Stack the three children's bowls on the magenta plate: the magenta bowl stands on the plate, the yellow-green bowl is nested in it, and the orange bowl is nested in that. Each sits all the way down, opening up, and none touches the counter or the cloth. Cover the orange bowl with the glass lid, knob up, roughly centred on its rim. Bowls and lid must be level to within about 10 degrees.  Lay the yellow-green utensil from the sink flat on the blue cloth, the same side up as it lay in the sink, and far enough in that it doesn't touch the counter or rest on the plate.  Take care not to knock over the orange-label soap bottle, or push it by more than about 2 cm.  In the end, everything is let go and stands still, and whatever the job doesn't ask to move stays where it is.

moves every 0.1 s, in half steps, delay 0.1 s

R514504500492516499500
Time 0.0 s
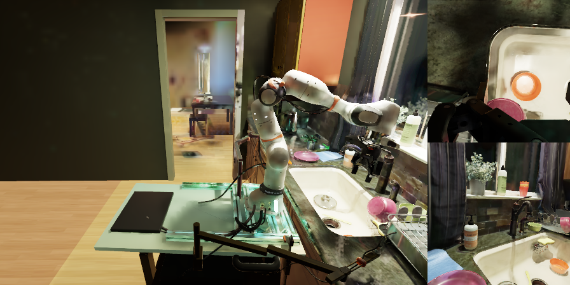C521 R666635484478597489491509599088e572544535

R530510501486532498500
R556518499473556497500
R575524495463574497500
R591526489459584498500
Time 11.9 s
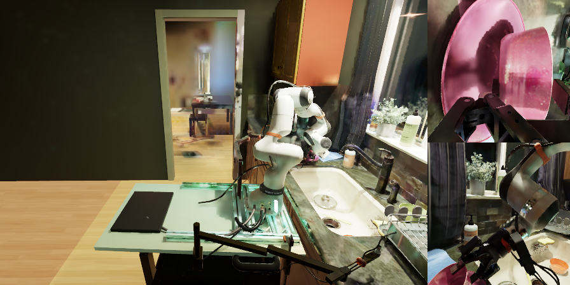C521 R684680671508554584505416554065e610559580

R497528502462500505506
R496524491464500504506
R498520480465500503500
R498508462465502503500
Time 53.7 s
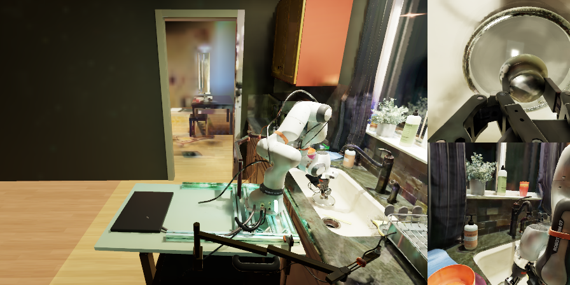C521 R696734606523597508486495599043e637576577

R388290450493450505490
R379290454492444506490
R377296463492442506490
R390308498496442505490
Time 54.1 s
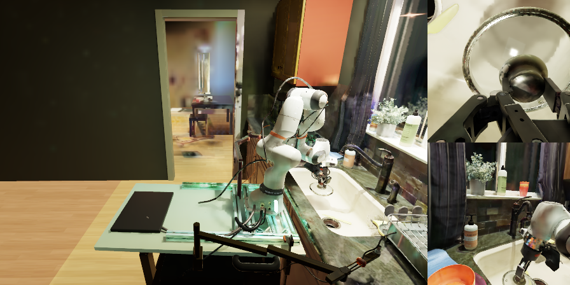C521 R686709603520597510463498593043e621556564

R401318527498444504490
R421332569500444503490
R439344600498444501490
R457358629498444501490
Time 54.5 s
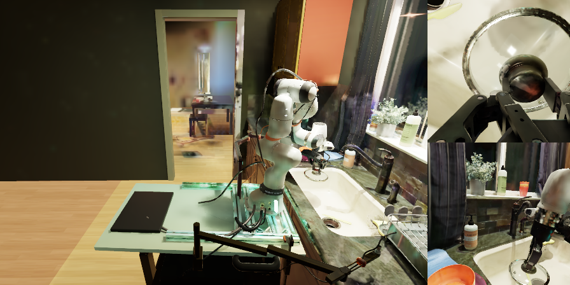C521 R675685609515598513439499579043e600545548

R474368649498444501490
R493384662500442503490
R508400672500440503490
R525424682501438504490
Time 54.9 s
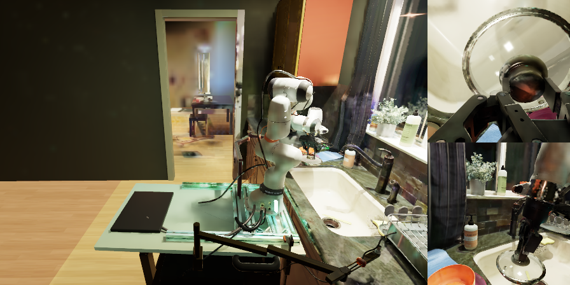C521 R671666629513598516419501559043e595544545

R539446691502434506490
R551468698502432506490
R560482701502430506490
R553490676502440506490
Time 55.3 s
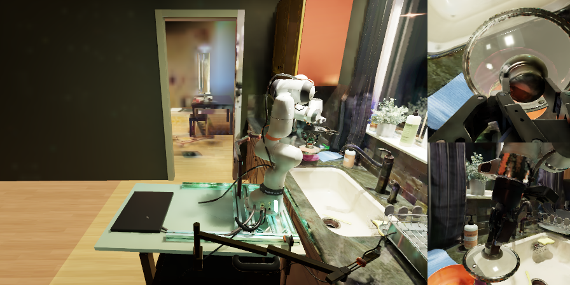C521 R677657654509598519405503530043e602547557

R541492650503450508490
R523490601503468508490
R508486563505480507490
R494480536505488507490
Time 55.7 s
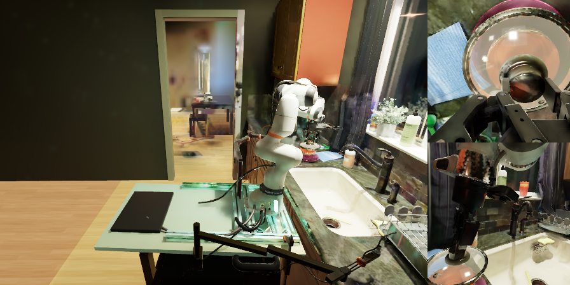C521 R685659672505598520400503509043e612554570

R485476523505492507490
R478474518504494509490
R478476518504494509490
R483478514505494507490
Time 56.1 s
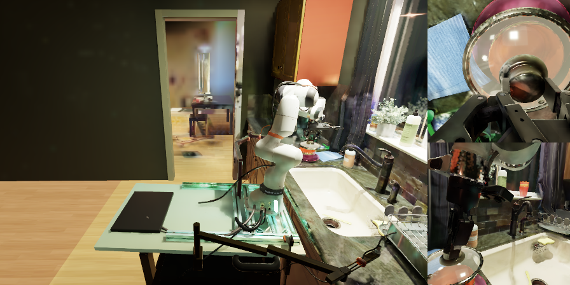C521 R686658674503598520400502507043e613556572

R490486507
R494494502
R495498496
R497500495
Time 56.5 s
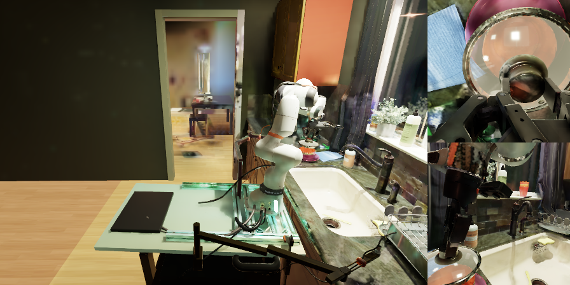C521 R684656676501597522400500505043e613556572

R499500496
R499500496
R499500496
R498500497
R498500497
R498500497
R498500497
R498500497
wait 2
R497526500
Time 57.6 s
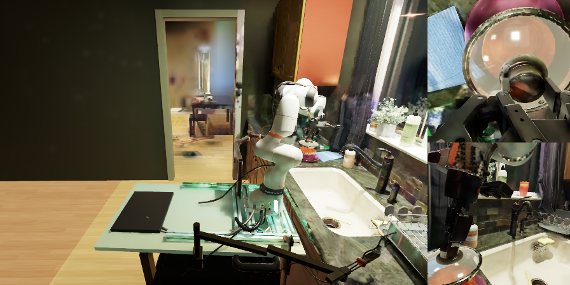C521 R684656676501598522400500505043e613555572

R494552499
R497564502
R502566506
R507558510
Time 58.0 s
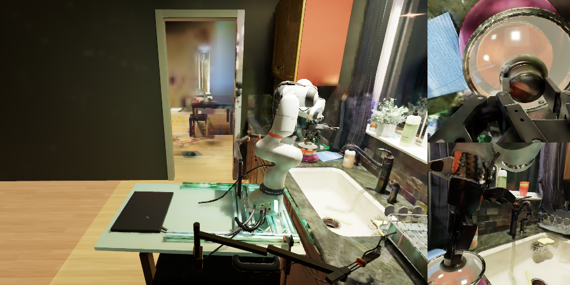C521 R682661674500598521400499504043e613556572

R511548512
R512532513
R509522513
R507522513
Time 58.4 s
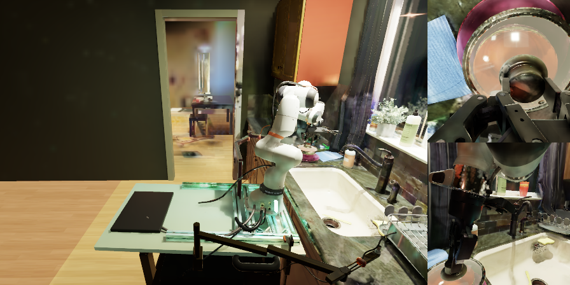C521 R682666674500598522400499505043e614557573

R507522513
R507520510
R506514508
R507502507502500499521
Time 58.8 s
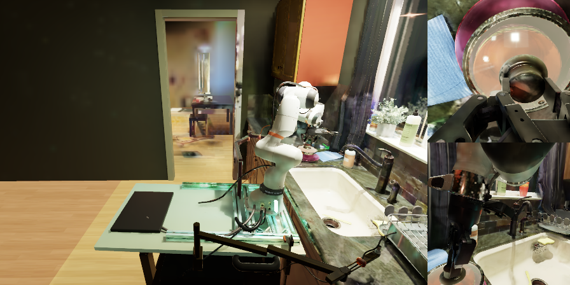C521 R683669675501598522400500505043e615557574

R502494503500500500521
R501494504500500500521
R501494504500500500515
R501496502500500500506
